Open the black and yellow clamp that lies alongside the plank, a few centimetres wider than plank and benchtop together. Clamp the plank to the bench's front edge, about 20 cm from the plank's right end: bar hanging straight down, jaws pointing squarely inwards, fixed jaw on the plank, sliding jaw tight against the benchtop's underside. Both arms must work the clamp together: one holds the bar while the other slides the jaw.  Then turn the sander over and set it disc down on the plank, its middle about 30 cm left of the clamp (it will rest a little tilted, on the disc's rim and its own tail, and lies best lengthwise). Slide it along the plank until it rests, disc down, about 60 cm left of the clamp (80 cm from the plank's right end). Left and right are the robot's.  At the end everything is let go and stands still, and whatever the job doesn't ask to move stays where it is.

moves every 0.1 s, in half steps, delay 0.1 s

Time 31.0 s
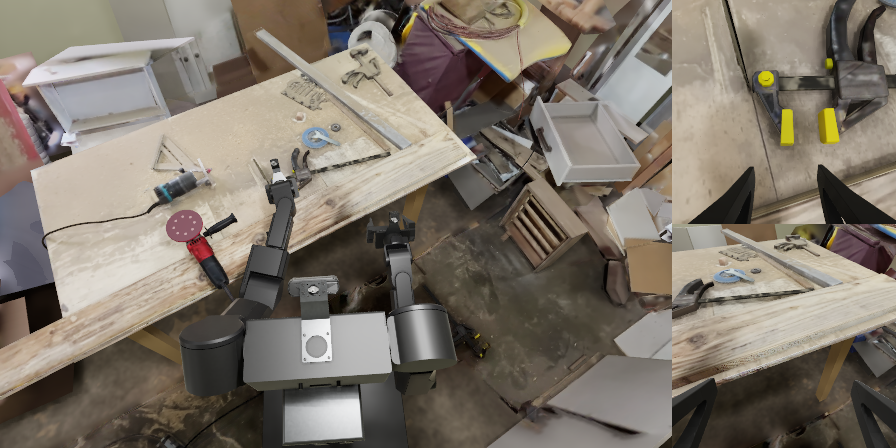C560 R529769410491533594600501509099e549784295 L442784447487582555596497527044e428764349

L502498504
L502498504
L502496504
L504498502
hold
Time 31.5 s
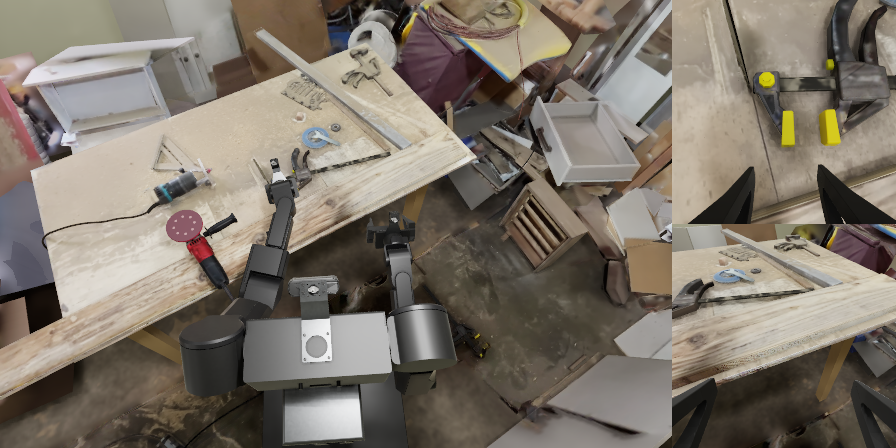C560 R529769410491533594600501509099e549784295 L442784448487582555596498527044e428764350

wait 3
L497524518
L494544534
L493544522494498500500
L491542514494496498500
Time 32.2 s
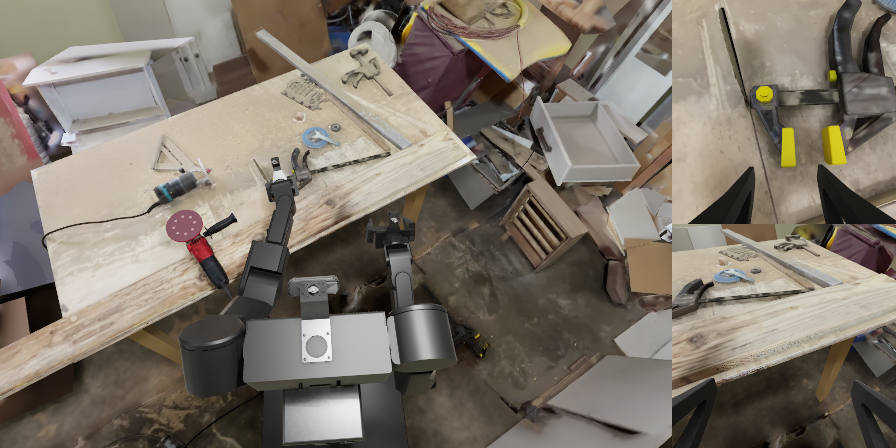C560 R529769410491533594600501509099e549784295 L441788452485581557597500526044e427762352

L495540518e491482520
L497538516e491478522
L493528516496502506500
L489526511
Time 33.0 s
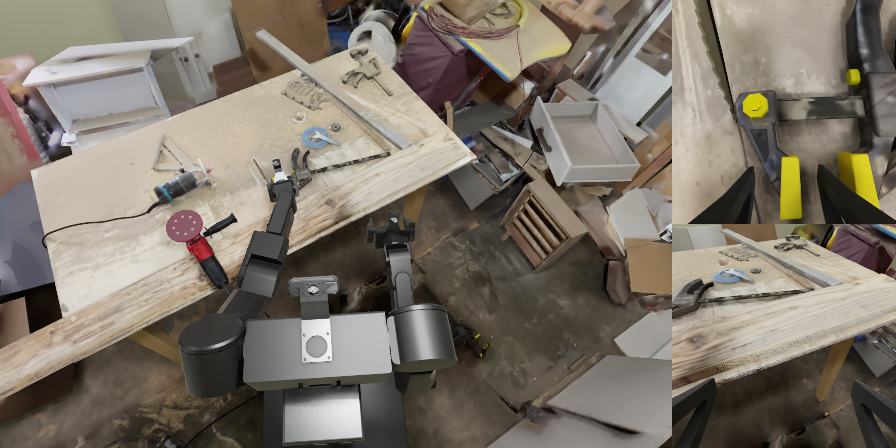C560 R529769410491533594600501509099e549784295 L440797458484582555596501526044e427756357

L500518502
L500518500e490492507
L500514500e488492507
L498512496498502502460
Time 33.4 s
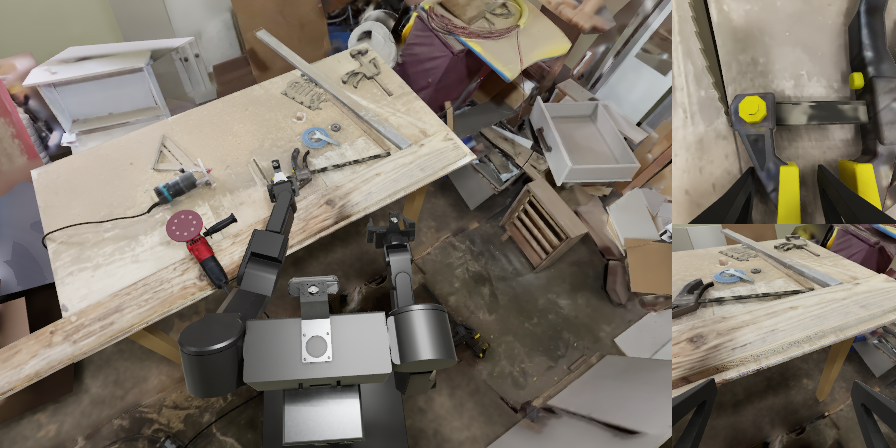C560 R529769410491533594600501509099e549784295 L440799459486582556596498527044e427755358

L494512494498500500460
L502512494498500500471
L502512492498500498476
L502512492498500498476
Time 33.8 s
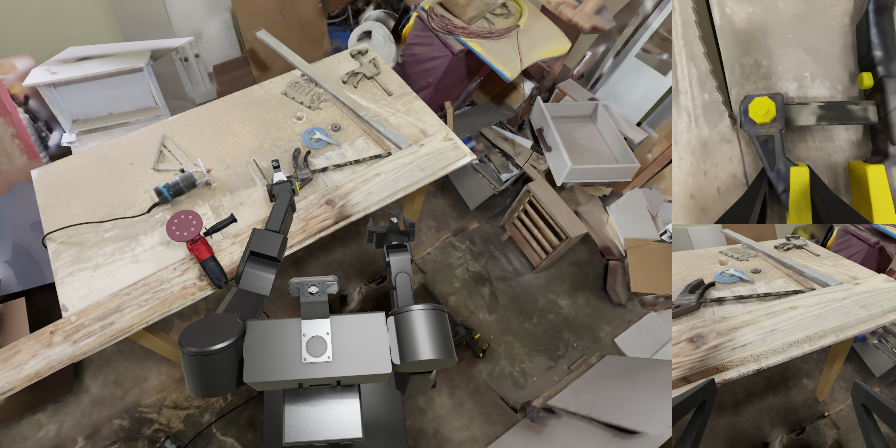C560 R529769410491533594600501509099e550783295 L439799459485581556596499527025e426754359

L502510494498500498476
L504510494
L502510494
L502510494
L502510494
L500510494
L500510494
L502510494
L502510494
L502510494
L502510494
L502510494
L502510494
L502510494
R513494489500496500500 L504482508504502498490
R523486479500492500500 L503456520510502497490
R542478472500492496500 L504432528516502493490
R546482467500492494500 L504408536523502491490
R540484466500492496494 L502384532525502489490
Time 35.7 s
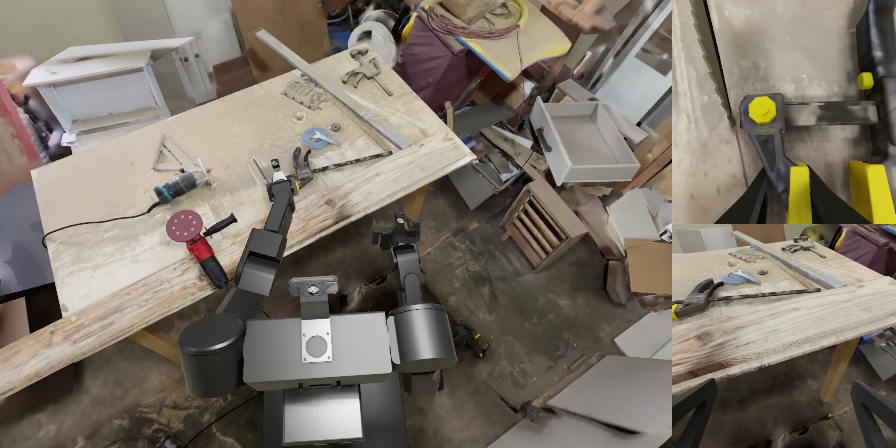C560 R532766407485533593599502515099e555782293 L440797460487581557597497526025e425755359

R536484468500492496494 L501374524523502489490
R527488479 L497400522520500493490
R525488479500496496500 L501406510518502495490e476496501
R524488473498492500500 L506404496516504497490e474498497
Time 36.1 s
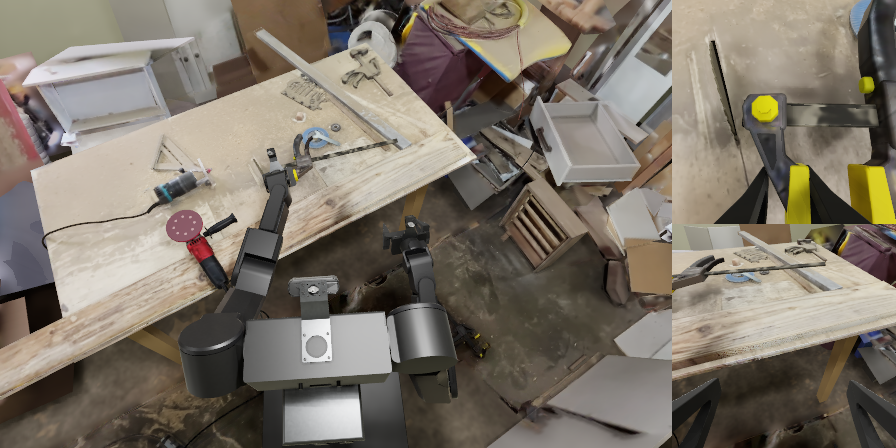C560 R537763403481533593598501520093e563779289 L440784462493578563596489524025e422755358

R527490477498494496500 L502406504522504503490
R527490479500496494500 L518408493524508501490
R521488479500494498500 L526414473524512505490
R525490477500494498500 L530418468524514505490
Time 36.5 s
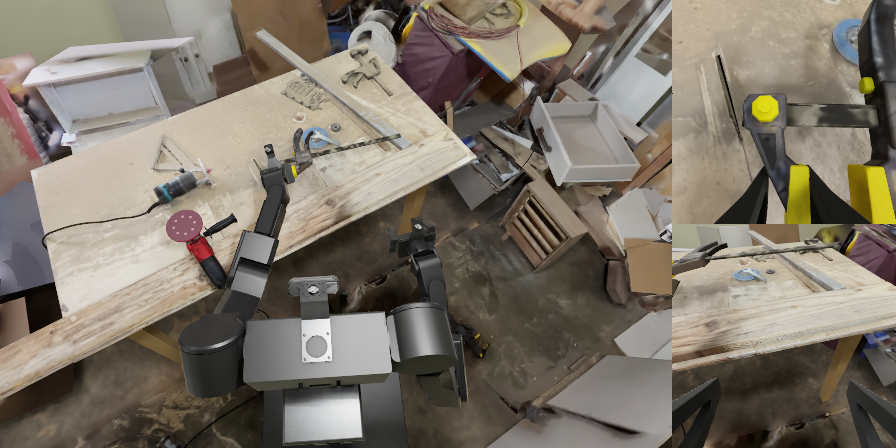C560 R540762400477533591597501524093e568777286 L441775460494575566597488522025e419756357

R527488477500494496493 L528420464524514507490
R523490477498492496493 L526414461528514510490
R525490477500492496500 L532412458528514508490
R523490479500492496500 L539418452526516509490
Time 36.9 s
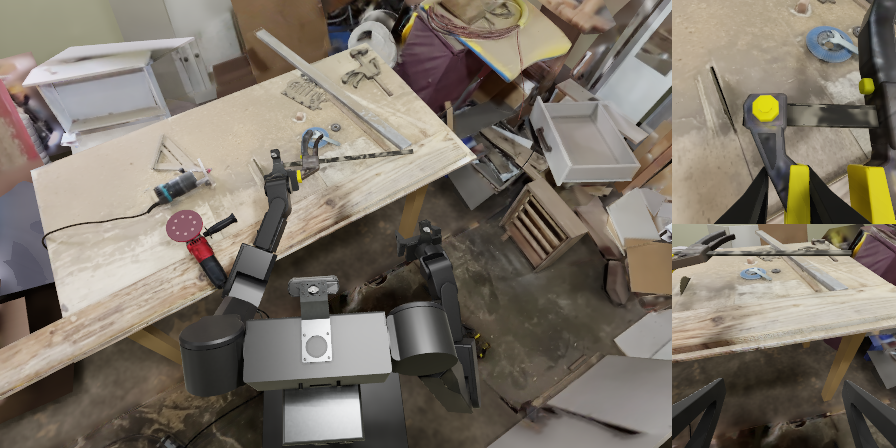C560 R544759396471533590595501530086e575773282 L447767450498568574599492510025e416762350

R521494479498492496500 L539420448528518510490e477512479
R517494481498490496500 L537422446528518510490
R517494483498490496500 L535428444529520514490
R519498483498488496500 L541432444531522514490
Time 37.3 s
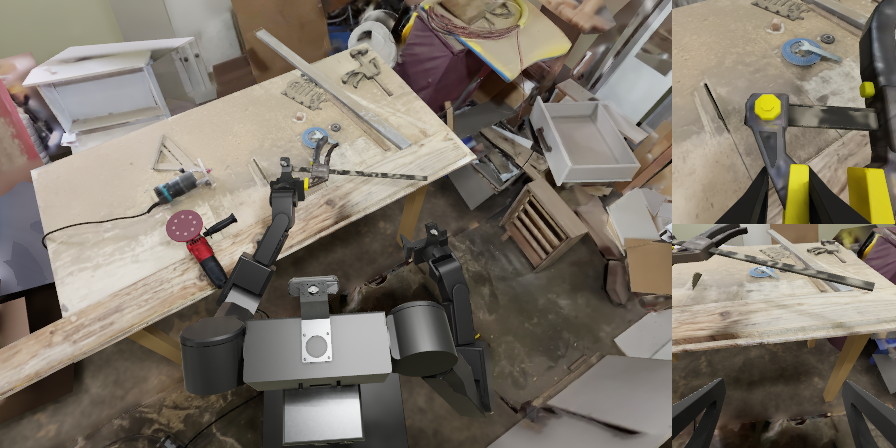C560 R547758393465534587593501537086e581768279 L454759440502559581600500497025e412765345

R515502487498492498500 L528444460526516507490
R519510491496494496494 L528450464524516507490
R511510491496490498494 L528450462529518514490
R515512491496488496495 L533452456533522516490
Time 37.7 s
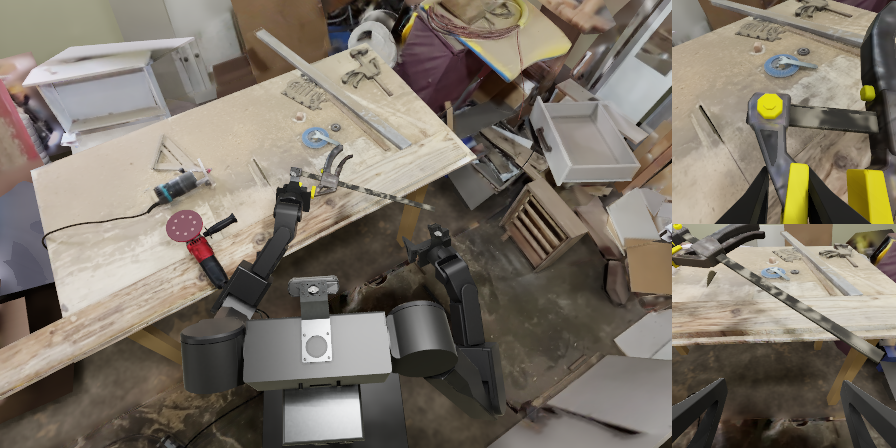C560 R548756390458533585590500544082e586765278 L460754432508549587598511485025e409767341

R514514493496488498500 L539460456529526516490
R510518493494488498500 L532464462529524516490
R508516494494488496500 L528462468531522516490
R506516496496486498500 L526466469531522516490
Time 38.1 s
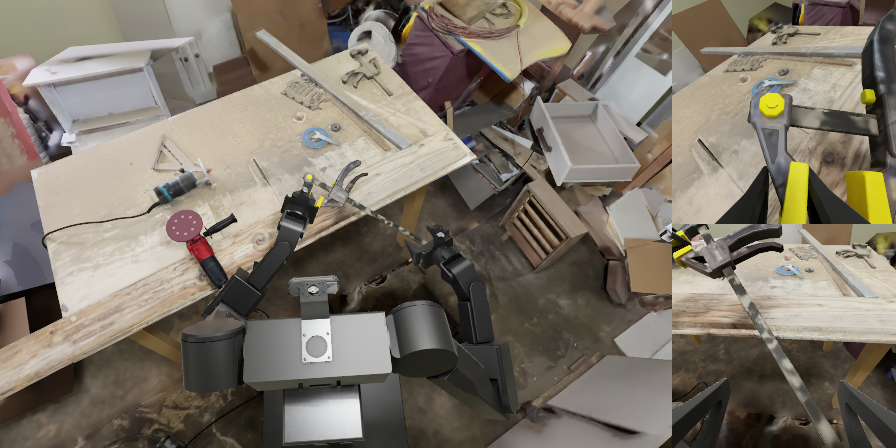C560 R548757389451534580585499553079e591760278 L467752425518536592592527471024e403767338

R502518498496486498500 L530472470531524516490
R502522502494488498494 L528474471529524516490
R496518502496486498494 L525476475527522516490
R496516506498486498500 L523474477529522514490
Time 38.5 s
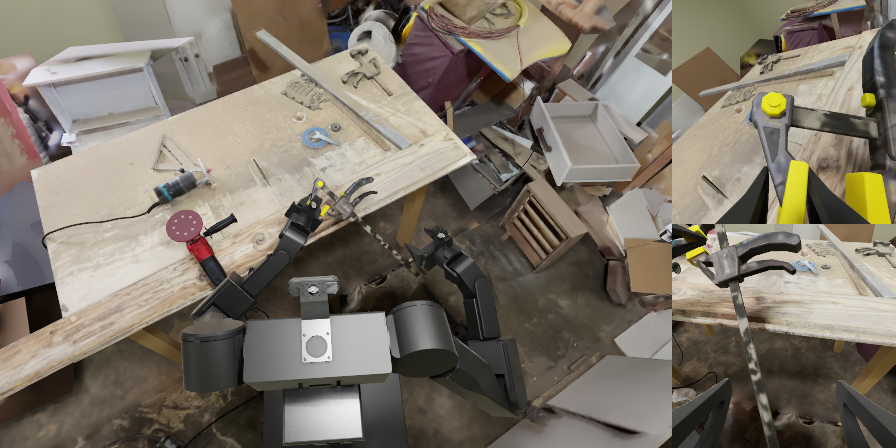C560 R547760388443536574579499561075e595757280 L473753421530524592581545462024e397765336

R493510510498488498500 L525476479531524514490
R493510512498488498500 L525480481529524516490
R489510509500486498500 L523484487527522518490
R491512514498486498500 L520480493531522518490e483484509
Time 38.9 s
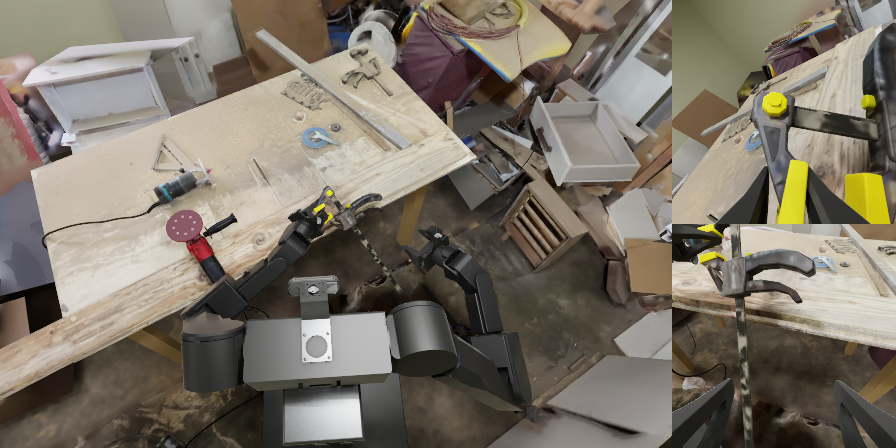C560 R544762388436537567572499569073e597755283 L478755416544514589567561457024e391763335

R491512514498486498500 L518472499533522516490e485482513
R491512514498486498495 L518472501531520514490
R491514514498486498495 L520476499531520516490
R489514513500486500495 L520474499531522516490
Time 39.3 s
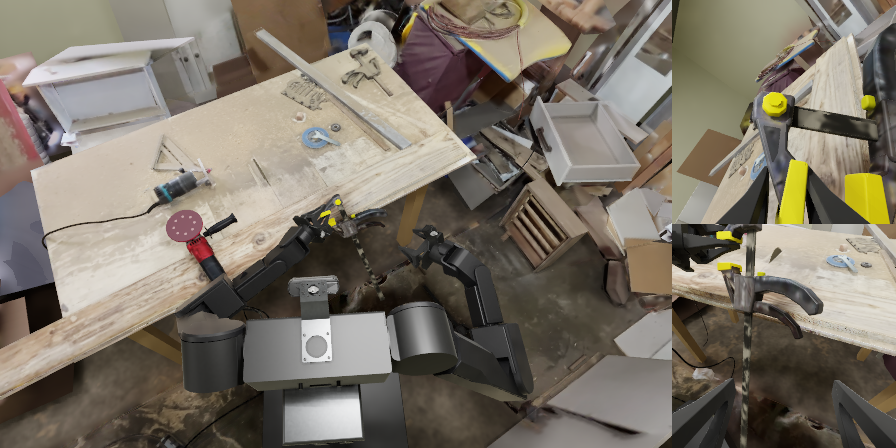C560 R541765389429538560564499577070e599754289 L483758414557506582551576459024e388761336

R491512514500488500500 L520472499531522516490
R491516514498488498500 L520468501533522516490
R491514514498486496500 L522468501531522514490
R493514516498488496500 L522470501531522514490
